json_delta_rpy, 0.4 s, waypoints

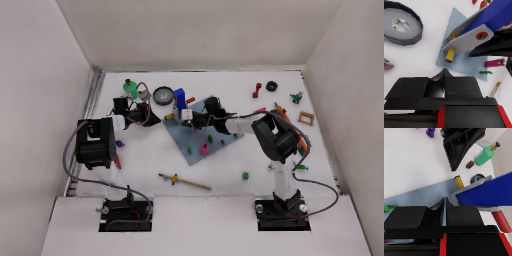R 364 85 61, 10 92 -39, 93 6 37, 2. L 397 203 56, 47 -77 -43, -63 -63 45, 2. Camera -169 41 950, 50 1 -87, -1 -100 -1

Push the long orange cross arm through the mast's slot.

{"right": {"position": {"x": 0.1, "y": 0.1, "z": 0.0}}, "left": {"position": {"x": -14.1, "y": 3.0, "z": 3.4}, "rotation": {"roll": -1.3, "pitch": 1.2, "yaw": -0.8}, "grip": 0.03}}
